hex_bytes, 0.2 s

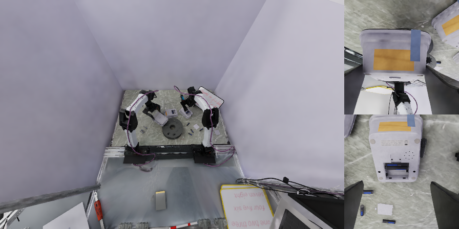R 193 859 580, -23 95 22, 72 1 69, 96. L -123 822 467, 18 98 -11, 57 -1 82, 85. Camera 972, 3 87 50, 100 -3 0

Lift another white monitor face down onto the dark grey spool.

8008067F87FE8077FA0089F17867A07DB8137338B9
